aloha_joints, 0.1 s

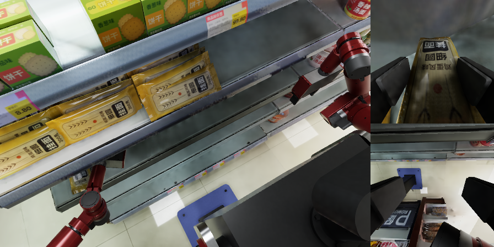R joints 140 -70 63 115 63 -141 -119, 290 -433 427, -2 1 -100, -1 -100 -1, 78. L joints 42 45 -6 -99 24 32 -79, 522 293 408, 85 -39 -36, -48 -85 -21, 59. Camera 103 194 1173, 37 -20 -91, -48 -88 0
[0.735, 0.793, -0.102, -1.723, 0.418, 0.557, -1.371, 0.76, 2.446, -1.215, 1.098, 2.004, 1.101, -2.467, -2.083, 1.00]

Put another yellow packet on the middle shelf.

[0.854, 0.906, -0.207, -1.692, 0.430, 0.724, -1.381, 0.58, 2.446, -1.215, 1.098, 2.004, 1.101, -2.467, -2.083, 1.00]
